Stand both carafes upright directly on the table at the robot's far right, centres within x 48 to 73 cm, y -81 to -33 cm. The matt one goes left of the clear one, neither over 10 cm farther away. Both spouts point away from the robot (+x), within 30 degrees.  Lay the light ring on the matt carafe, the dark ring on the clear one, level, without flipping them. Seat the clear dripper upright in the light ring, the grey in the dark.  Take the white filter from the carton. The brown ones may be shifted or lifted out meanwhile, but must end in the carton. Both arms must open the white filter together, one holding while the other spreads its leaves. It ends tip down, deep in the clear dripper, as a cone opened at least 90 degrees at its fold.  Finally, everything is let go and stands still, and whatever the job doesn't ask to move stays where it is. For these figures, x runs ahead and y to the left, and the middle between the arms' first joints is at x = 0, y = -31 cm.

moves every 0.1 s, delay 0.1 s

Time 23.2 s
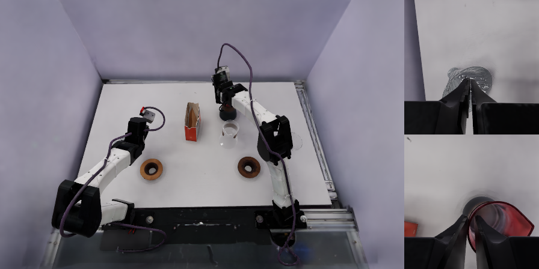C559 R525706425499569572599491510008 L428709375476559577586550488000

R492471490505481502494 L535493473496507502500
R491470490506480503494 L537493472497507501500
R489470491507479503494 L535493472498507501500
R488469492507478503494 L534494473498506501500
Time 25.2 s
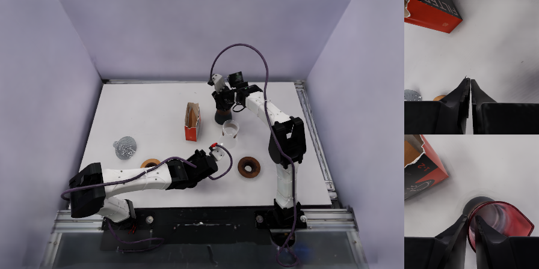C559 R519705412444571542557497582008 L497709344520563575564550442000

R486466489508476506494 L536500481502508501500
R487472488506477505494 L535498482502507501500
R489476490505482505494 L523497488502505500500
R489482491504484504494 L519499489502504501500
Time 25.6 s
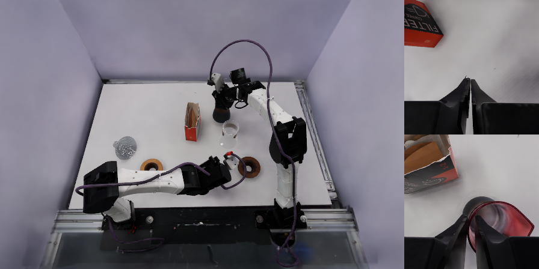C559 R517699411436569535543495590008 L510709339527563573558550436000

R489489490503485504494 L515501490502504502500
R489491490502485504494 L517501490502504502500
R490490492502486504494 L516501490502504502500
R491487493503488504494 L512501492502503502500
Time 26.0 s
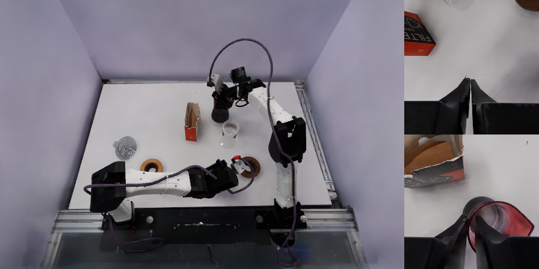C559 R516700409433569528534495594008 L516710336530562572556549434000

R491489494503490504494 L507503494502503502500
R491491494503491504494 L504505495502502502500
R491494495503492505494 L502507495502502502500
R491496496503492505494 L502509495502502502500
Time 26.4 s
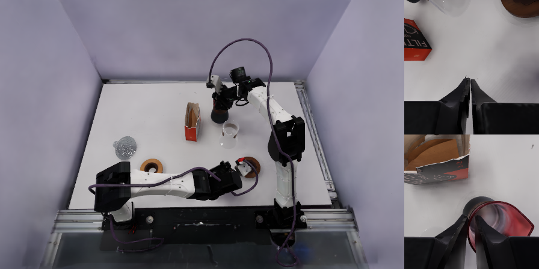C559 R516700408432569525530495595008 L518710336532562572556549433000

R492498495502493505494 L501511495501502503500
R492498495502494505494 L499511495501502504500
R492498496502494504494 L496510495501501504500
R492497496502495504494 L495508495501501504500
